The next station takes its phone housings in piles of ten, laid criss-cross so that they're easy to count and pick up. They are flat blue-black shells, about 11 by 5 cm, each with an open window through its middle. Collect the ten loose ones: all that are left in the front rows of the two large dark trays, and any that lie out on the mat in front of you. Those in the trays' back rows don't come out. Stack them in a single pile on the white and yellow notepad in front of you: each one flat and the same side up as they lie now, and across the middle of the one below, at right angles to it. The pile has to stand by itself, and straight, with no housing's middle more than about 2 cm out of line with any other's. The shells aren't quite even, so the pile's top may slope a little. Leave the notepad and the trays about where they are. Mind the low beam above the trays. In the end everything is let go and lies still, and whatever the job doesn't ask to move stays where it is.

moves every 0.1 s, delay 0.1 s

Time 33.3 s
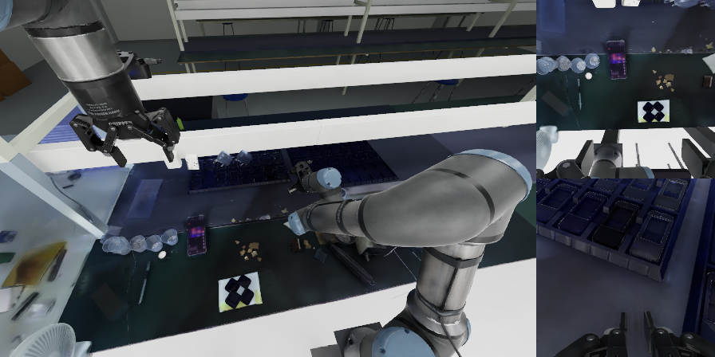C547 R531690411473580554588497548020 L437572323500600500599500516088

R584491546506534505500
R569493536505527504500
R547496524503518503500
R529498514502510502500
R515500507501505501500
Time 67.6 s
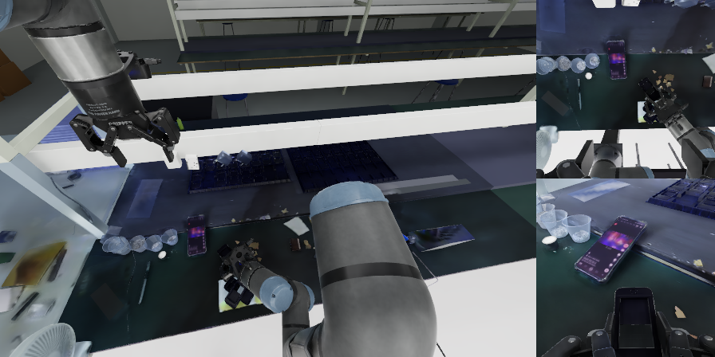C547 R460691316440561552565500576045 L437572323500600500599500516088

R532488424501481501490
R526490447500486500490
R518492467500491500490
R511495482500495500490
R506497491500497500490
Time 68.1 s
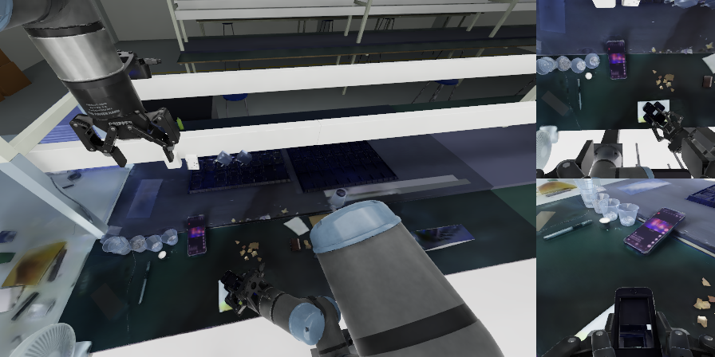C547 R468688298432561542552500585045 L437572323500600500599500516088

R503498496
R501498498
R501498499
hold
hold
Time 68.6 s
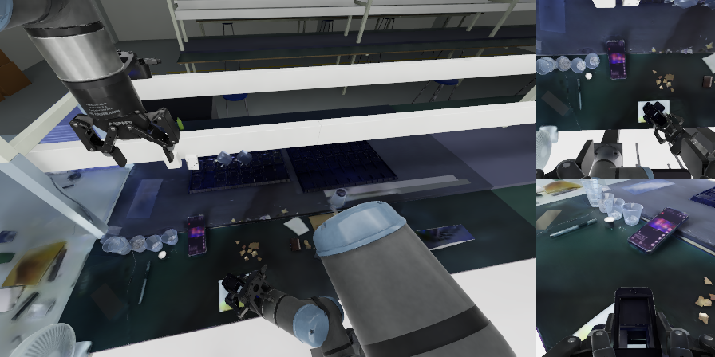C547 R468687297432560541551500586045 L437572323500600500599500516088

hold
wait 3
R499504500
R499508500
R499511500
R499513500
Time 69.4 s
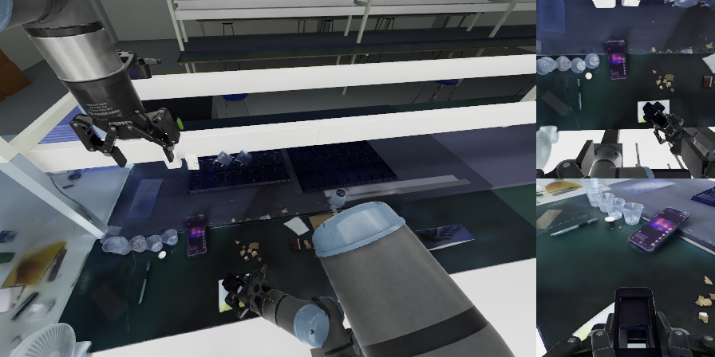C547 R468688297432561541551500586045 L437572323500600500599500516088

R500514500
R500515500
R500512501
R500510501
R500509500
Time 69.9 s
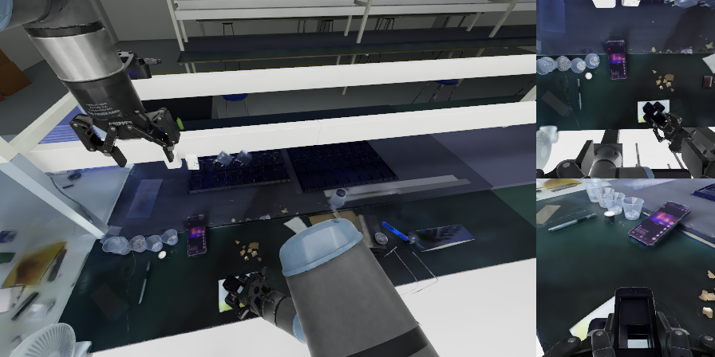C547 R468692297432561541551500586045 L437572323500600500599500516088

R500508500500500501514
R500506500500500501512
R499504500500500501512
R499503500500500500512
R499500500500500500511
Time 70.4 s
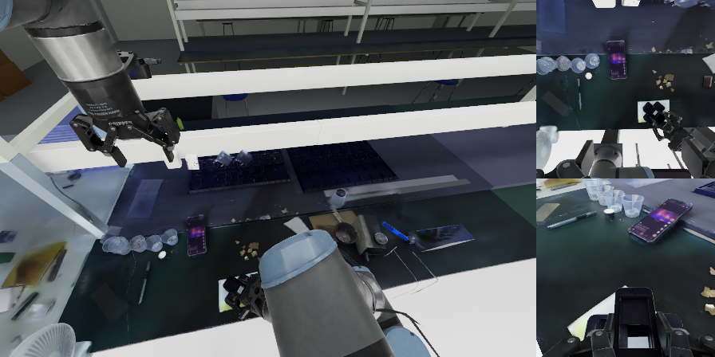C547 R469694297431560541551500586058 L437572323500600500599500516088

R500498500
R500493500
R500487500
R500485500
R500484501
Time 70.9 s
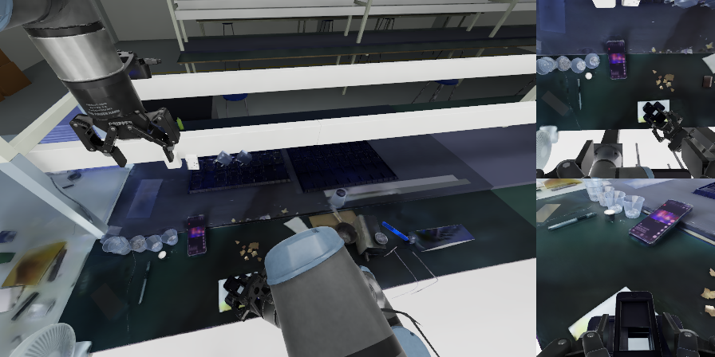C547 R468692296431560541551500586057 L437572323500600500599500516088

R500484501
R500484501
R500488501
R500492500
R500495500
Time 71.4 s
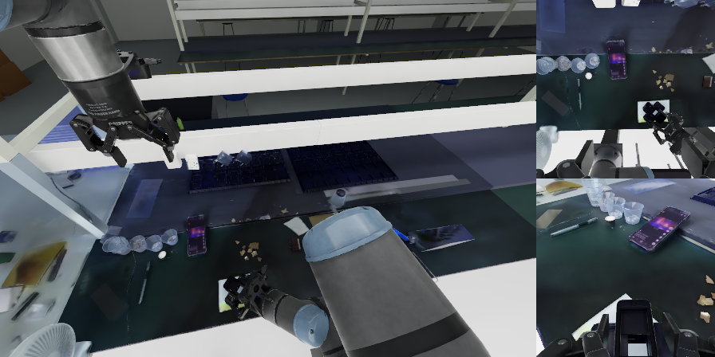C547 R468688297431560541551500586057 L437572323500600500599500516088

R500497500
hold
R497500504500501500500
R490502514500505501500
R479504531500510501500
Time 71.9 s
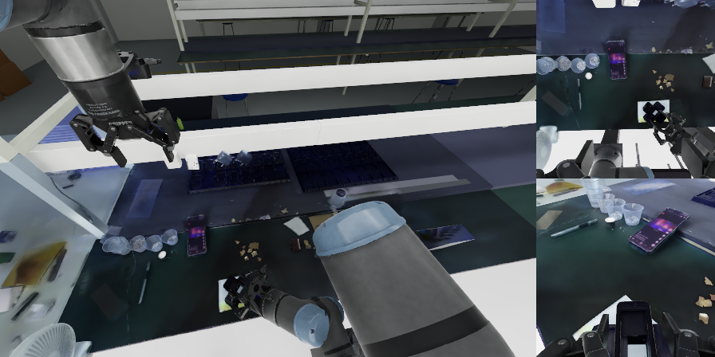C547 R468687297431560541551500586057 L437572323500600500599500516088

R468507554500515501500
R458509582501521501500
R454510612501526502500
R464508596501521501500
R469507621502524501500
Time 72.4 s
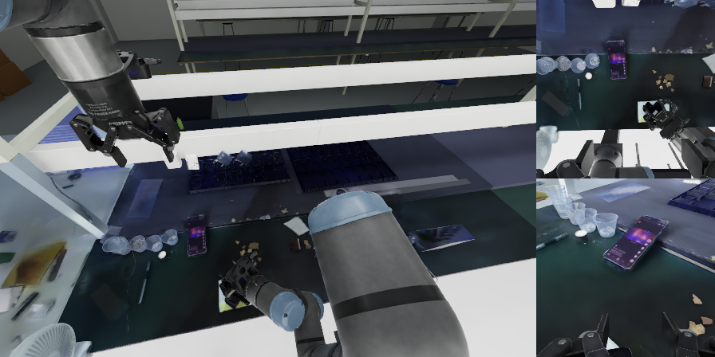C547 R457689318440559554567501574057 L437572323500600500599500516087

R479506647502527501500
R487505623502522501500
R500504651502526501500
R505503614501519501500
R520501641502523501500
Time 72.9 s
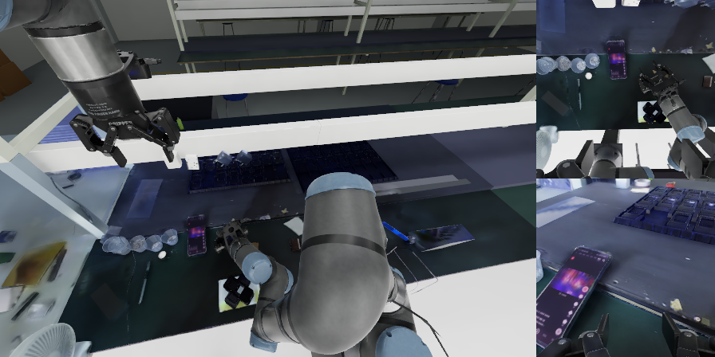C547 R451690357454557568583500556057 L437572323500600500599500516087

R519501608501517501500
R536499636502521501500
R531500604502516501500
R549498627502519500500
R540499596502514500500
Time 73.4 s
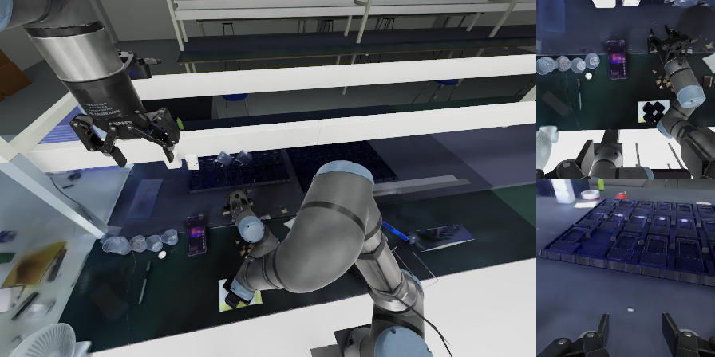C547 R458689393468555577592501538057 L437572323500600500599500516087

R556498612502517500500
R566497615502518500500
R556498592501514500500
R557498585501513500500
R547499564501510500500
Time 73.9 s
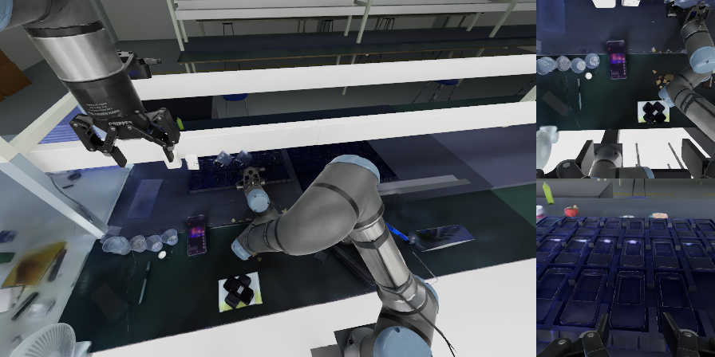C547 R474688424481554582597500522057 L437572323500600500599500516087

R533501544501507500500
R522502528500504500500
R512503515
R506503508
R503503504
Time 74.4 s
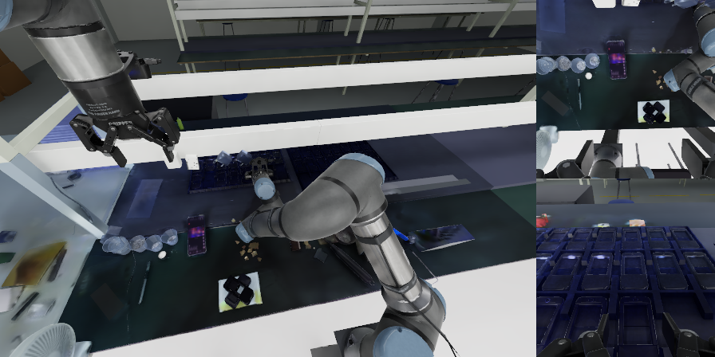C547 R482687435486553584599500517057 L437572323500600500599500516087

R502503502
R501503501
R501502500
hold
hold
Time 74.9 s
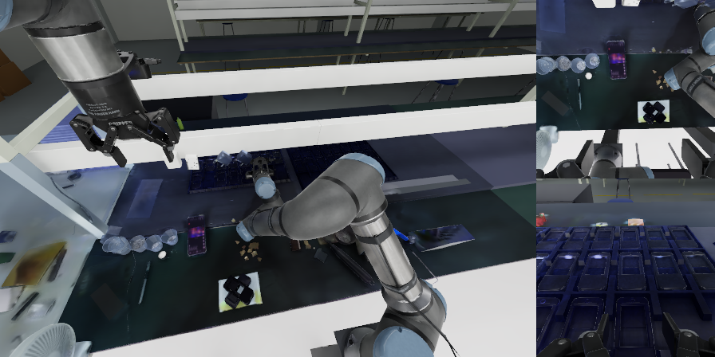C547 R483688436486553583599500517057 L437572323500600500599500516087

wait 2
R499504502
R498508505
R498512508
R497513511
R498511510
R498512508
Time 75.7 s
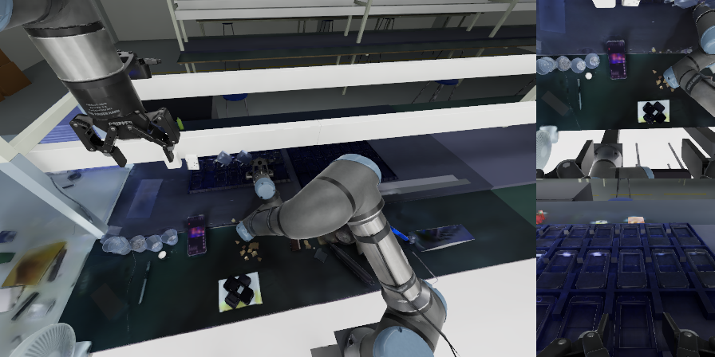C547 R482691437486553583599500517057 L437572323500600500599500516087

R499512506
R499510505
R500509503
R500508502
R500506501
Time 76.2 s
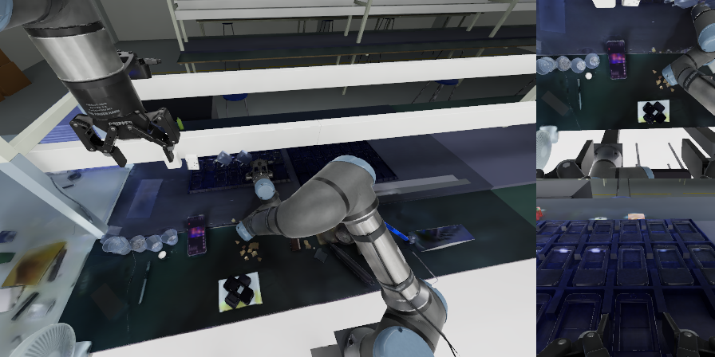C547 R482694439486553583599500517057 L437572323500600500599500516087

R500505501
R500503501500500500462
R500502501500500500462
R500501501500500500462
hold
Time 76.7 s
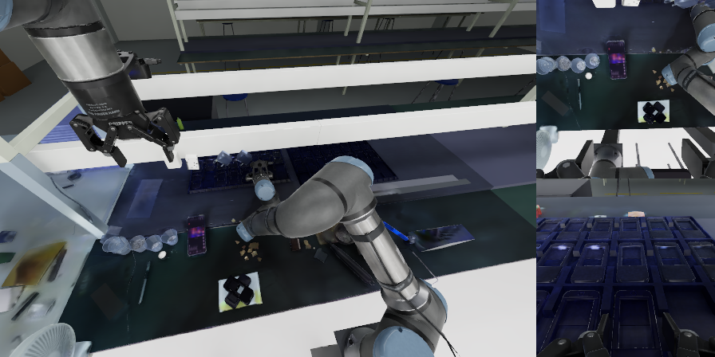C547 R482696439486554583599500517046 L437572323500600500599500516087

R500497501501500500473
R500495500501500500474
R500489500500500500474
R500485500
R500481500
R500479500
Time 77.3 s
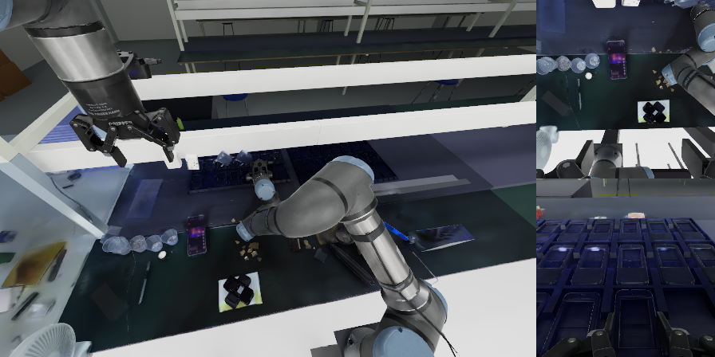C547 R482694439486553583599500517045 L437572323500600500599500516087

R500483500
R500487500
R500492499
R500494499
R500497499
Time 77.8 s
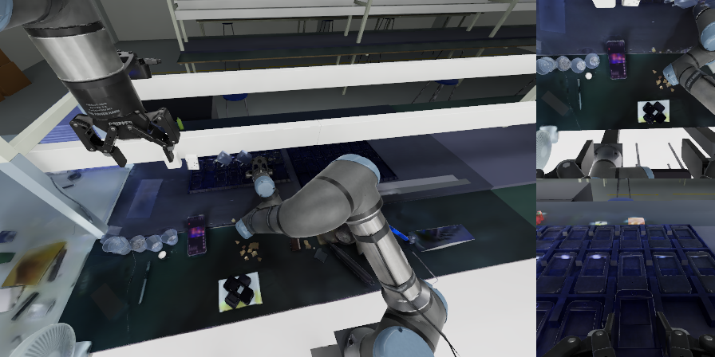C547 R482690439486554583599500517045 L437572323500600500599500516087

hold
hold
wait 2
R495501494500498500490
R483500478499492499490
R465500452497482499490
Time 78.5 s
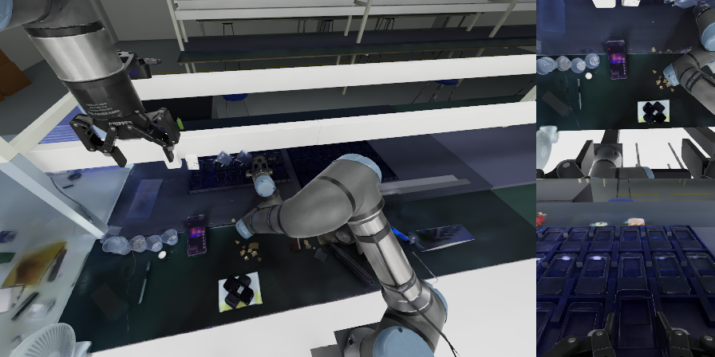C547 R482690438485554583598500518045 L437572323500600500599500516087

R447497419496470498490
R432495383495458497490
R444495399496465498490
R442492371496457498490
R460494402497468499490
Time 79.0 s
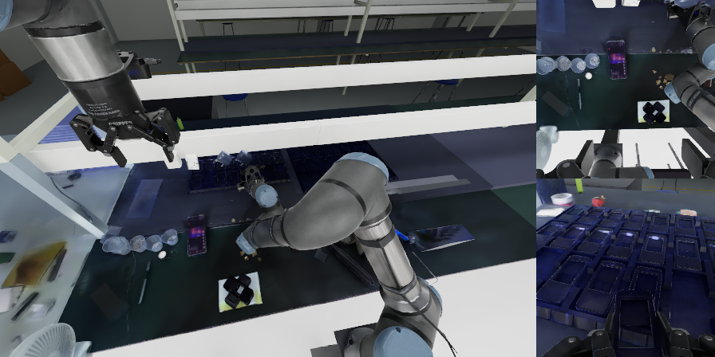C547 R467689415463557573589499545045 L437572323500600500599500516087

R459490370497459499490
R472492399498468499490
R473487363499458500490
R482489393499467500490
R488485359500458501490
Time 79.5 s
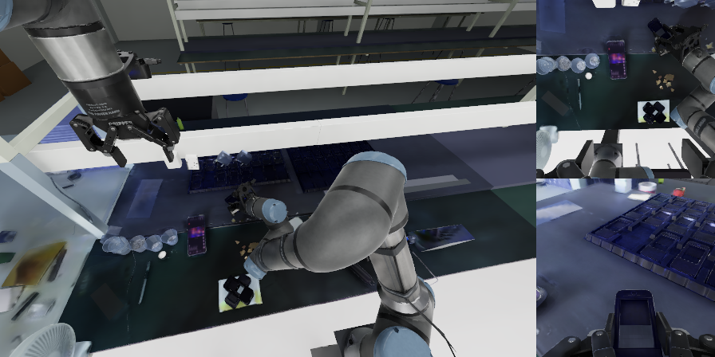C547 R455686376437560550562500578045 L437572323500600500599500516087

R494488391500468501490
R503483361501459502490
R505486394500469502490
R516482370501462504490
R528479358501458505490
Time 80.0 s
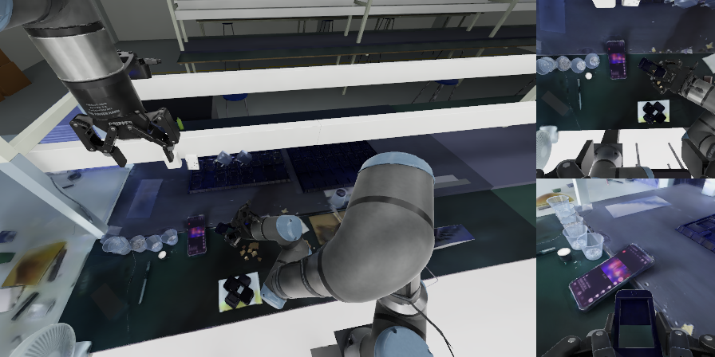C547 R455682339423559523529501596045 L437572323500600500599500516087

R525483384501466505490
R533481384501465505490
R535483398501469505490
R531485417501475505490
R523489442501482503490
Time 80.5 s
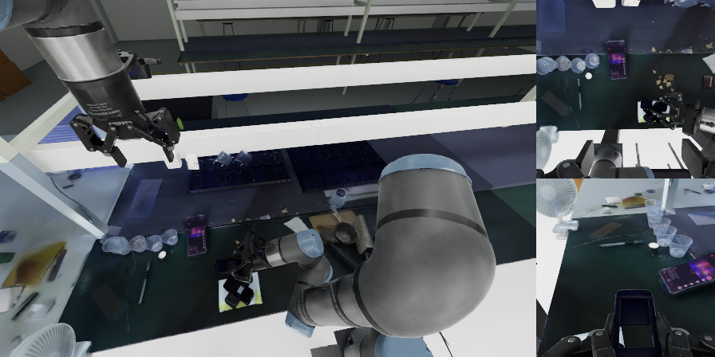C547 R464676304417555494493501600045 L437572323500600500599500516087

R515493465500489502490
R508496482500494501490
R504498491
R502499496
R501500498
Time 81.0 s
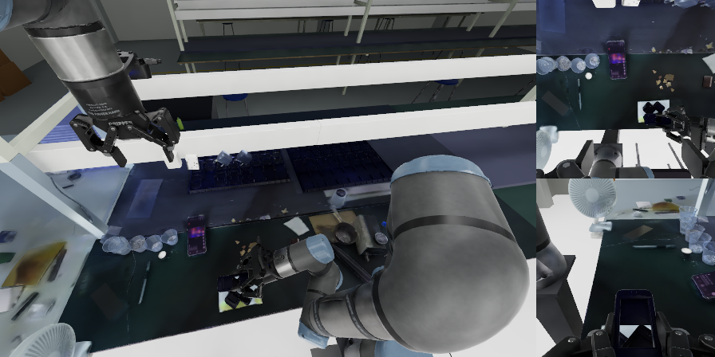C547 R468675295417553486484500599045 L437572323500600500599500516087

hold
hold
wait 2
R499505500500492500490
R500510499500484500490
R500515499500476500490
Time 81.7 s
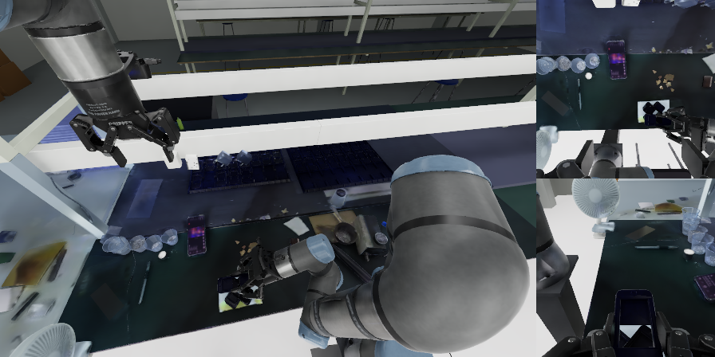C547 R468675295417553483480500598045 L437572323500600500599500516087

R501517498500471500490
R501518498500468500490
R502518498500467501490
R502518498499467501490
R502517499499466501490
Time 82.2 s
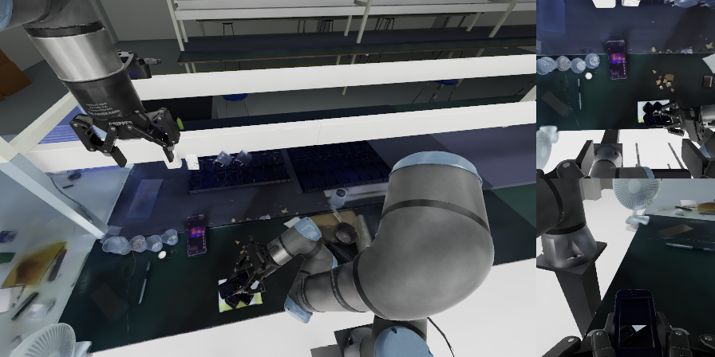C547 R468680294426554461453500588045 L437572323500600500599500516087

R502517499499466501490
R502517499499466500490
R502517499499466500490
R503517498499466500490
R503516499499475501490
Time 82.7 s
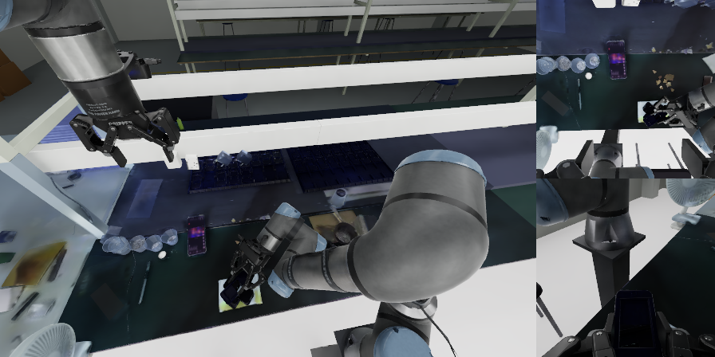C547 R468687293447554435423500563045 L437572323500600500599500516087

R503515499499483501490
R502513499499490500490
R501512500499495500490
R500510500499498500514
R500508500500499500512
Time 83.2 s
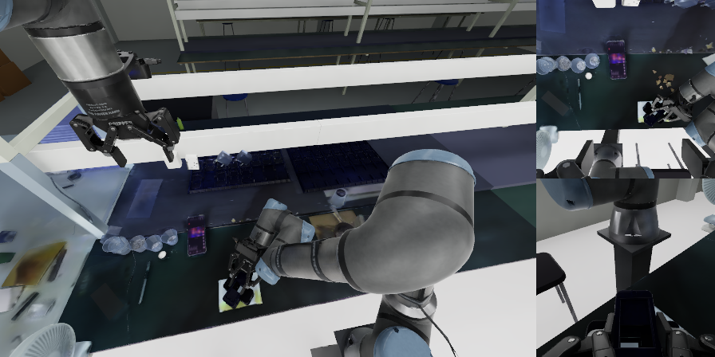C547 R469690293456553427414500551045 L437572323500600500599500516087

R500505500500500500512
R500503501500500500512
R500501500500500500512
R501499500
R500493500
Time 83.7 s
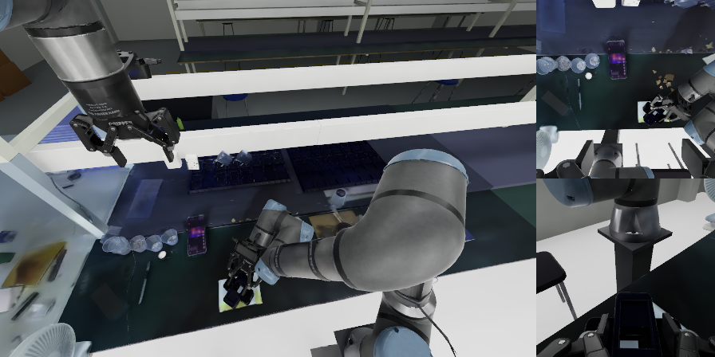C547 R469692293457553427414500551057 L437572323500600500599500516087

R500488500
R500483501500508500500
R498480502500517500500
R498478502500524500500
R498477502500530500500
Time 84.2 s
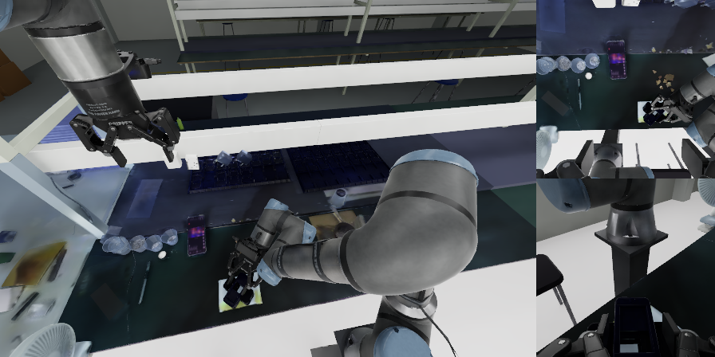C547 R469689293453553430417500556057 L437572323500600500599500516087

R499476502500532500500
R499476502500533500500
R499475502499534500500
R499475502499534501500
R499480502499526501500
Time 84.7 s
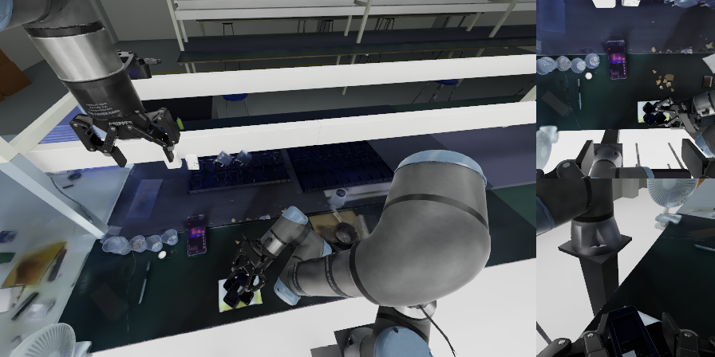C547 R468682294431554451442500581057 L437572323500600500599500516087

R499486501499518501500
R500491501499511501500
R500495501500505501500
R500497500
R500498500
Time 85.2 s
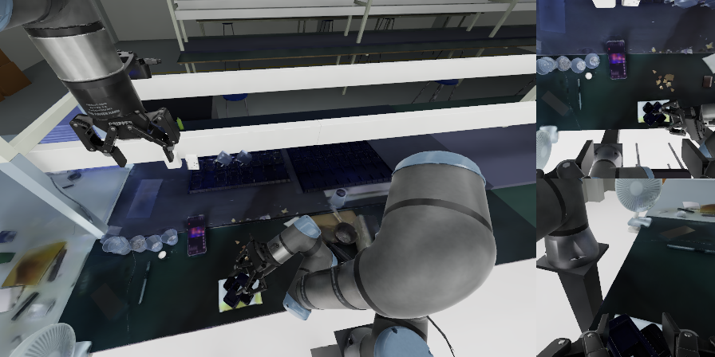C547 R468679294424553462455500589057 L437572323500600500599500516087

R498500504500502499500
R492504515500505498500
R485511532501511495500
R475517554501518492500
R468525577501525489500
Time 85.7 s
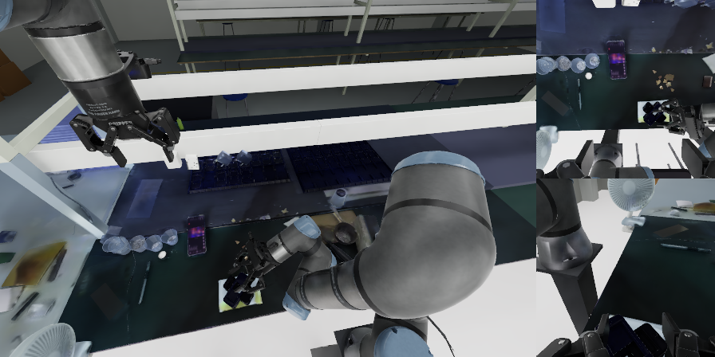C547 R466680299423555467461500592057 L437572323500600500599500516087

R463530600501533487500
R462533621501540486500
R471526599501533489500
R474525612502537490500
R478524624502542491500
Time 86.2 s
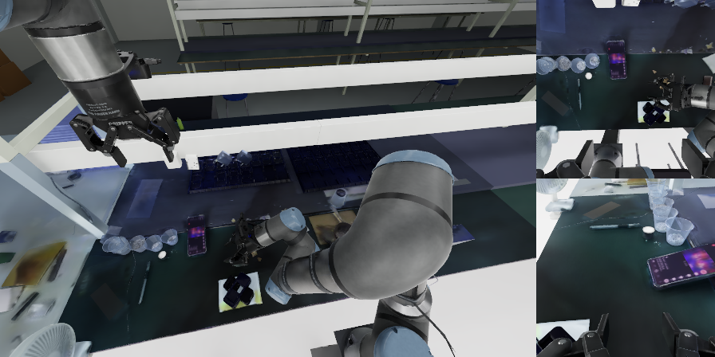C547 R455687328424565495495502600057 L437572323500600500599500516087

R484519601502534493500
R488518617502541494500
R494516629502546495500
R497512605502537497500
R503509617503543498500
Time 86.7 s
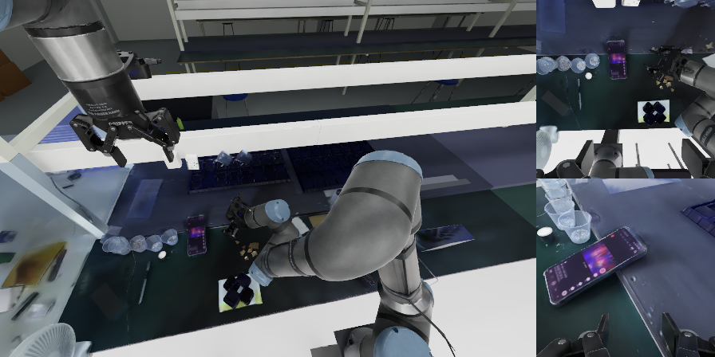C547 R450692364433569528537499593057 L437572323500600500599500516087

R511506624504547500500
R519502633506552502500
R518501606505541502500
R524497604507542504500
R529494598508541505500
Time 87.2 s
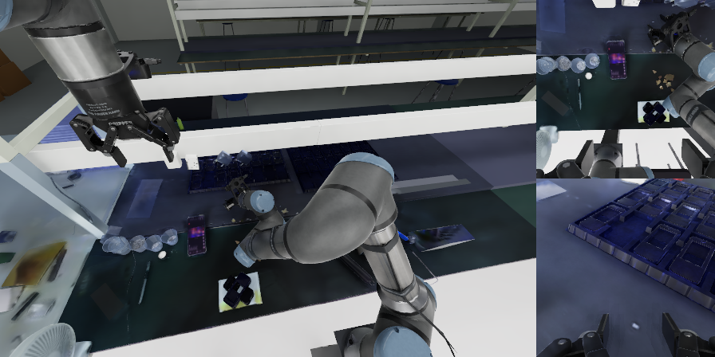C547 R453693399453566559575496565057 L437572323500600500599500516087

R534491596509543507500
R537490590509541507500
R537489578509537507500
R532491562508530506500
R525494545506522504500
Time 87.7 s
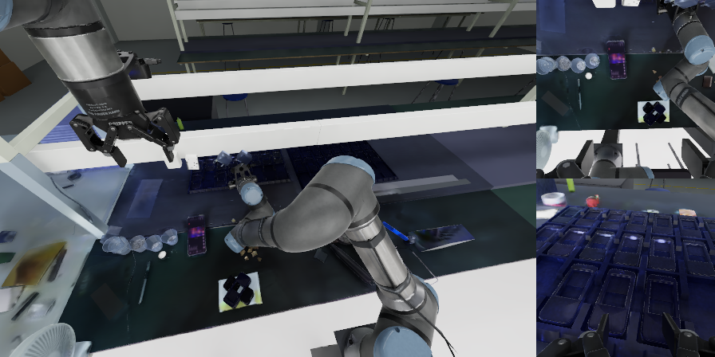C547 R462689426477556579596499528057 L437572323500600500599500516087

R517497529504514503500
R510500517502508501500
R506502509501504500500
R503503505
R502504502
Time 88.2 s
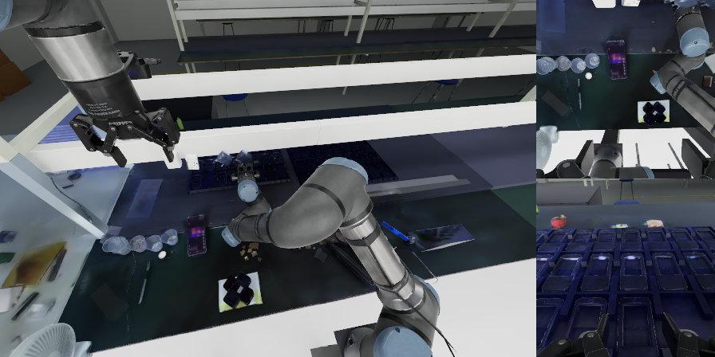C547 R466687432485552584599501517057 L437572323500600500599500516087

R501504502
R501504501
R501503501
R501502500
hold
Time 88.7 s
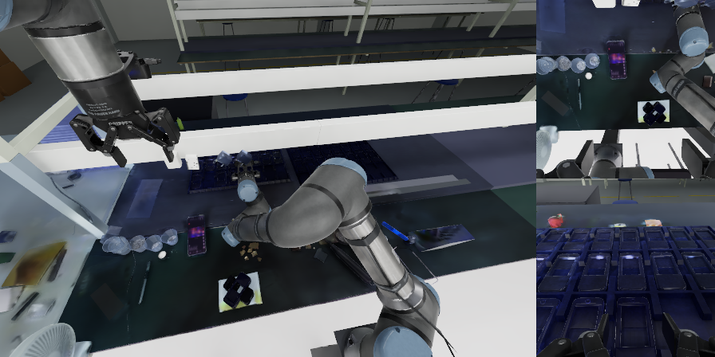C547 R466688433486553584599500516057 L437572323500600500599500516087

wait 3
R499503503
R499507506
R498511510
R498513512
R498511510
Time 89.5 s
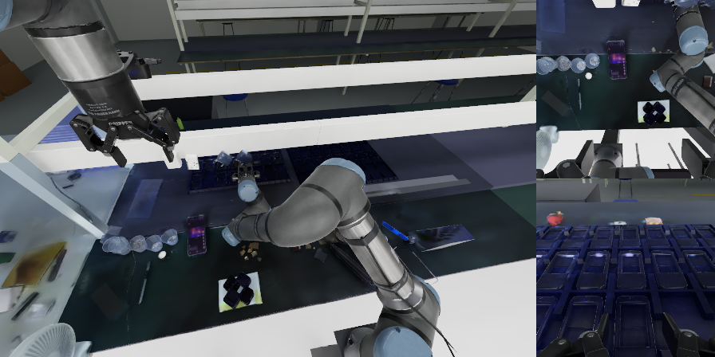C547 R466690434486553584599500516057 L437572323500600500599500516087

R498512508
R499512506
R499509504
R499509503
R499508502
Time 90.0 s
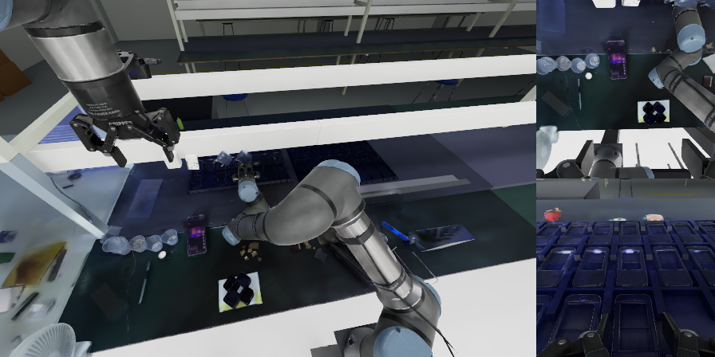C547 R466694436486553584599500516057 L437572323500600500599500516087

R499506502
R500505501
R500503501500500500462
R500502501500500500462
R500501501500500500462
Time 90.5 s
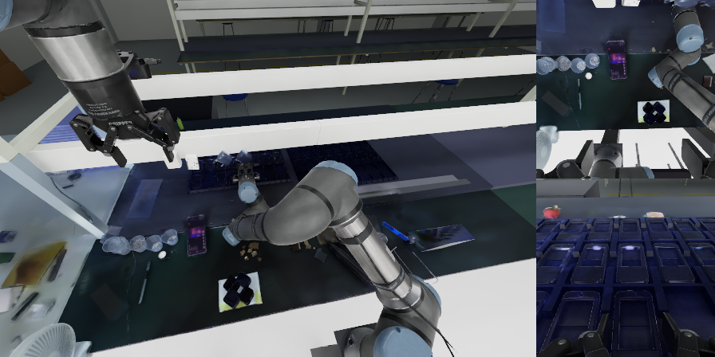C547 R466696436486553584599500517057 L437572323500600500599500516087

R499500501
R499497500500500500473
R500495500500500500474
R500489500500500500474
R500484500
R500479497
